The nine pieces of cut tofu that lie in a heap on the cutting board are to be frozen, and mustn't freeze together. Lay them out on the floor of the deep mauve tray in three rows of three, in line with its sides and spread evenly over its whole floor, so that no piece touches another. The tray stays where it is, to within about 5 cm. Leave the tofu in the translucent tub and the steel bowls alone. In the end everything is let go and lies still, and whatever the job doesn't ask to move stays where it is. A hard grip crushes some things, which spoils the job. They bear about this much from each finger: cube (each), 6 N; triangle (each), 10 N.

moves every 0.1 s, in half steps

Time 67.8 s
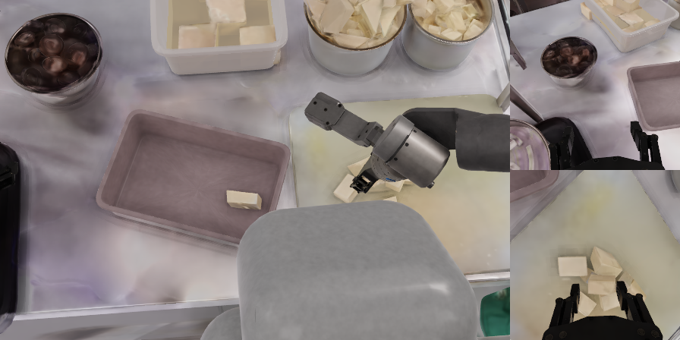C566 R544735358497594533559475577046e617636321 L404701347527557577595498468072e413705235

R516500500
R514500501500504498500
R516500502
R514498501500504498500
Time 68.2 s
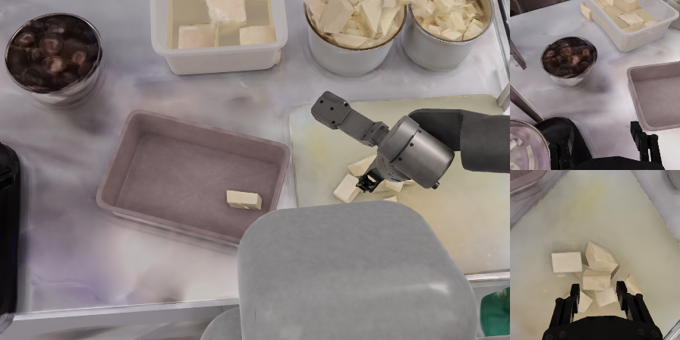C566 R547735358499594533560474576046e618636320 L404701347527557577595498468072e413705235

R508500499
R502500500
hold
hold
R502516500504500496500
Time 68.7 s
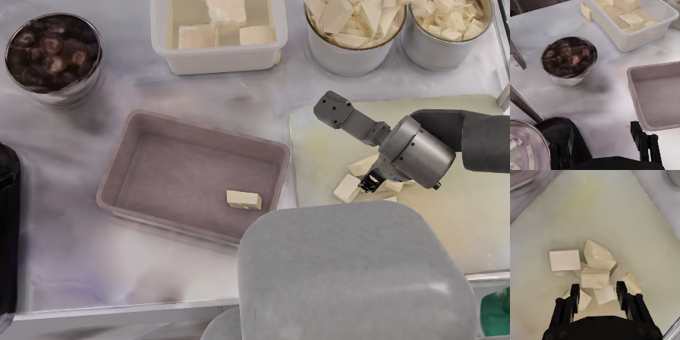C566 R548735358500594535561473574046e618636320 L404701347527557577595498468072e413705235

R500532500509500493500
R502538496503500494500
R504534500
R506526505
